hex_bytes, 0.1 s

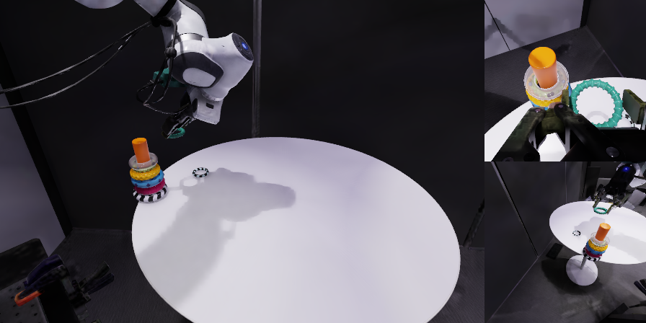R -208 328 775, -61 70 36, 49 -2 87, 64. Camera 539, -1 49 87, 100 2 0

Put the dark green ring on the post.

86779585D800800800B78
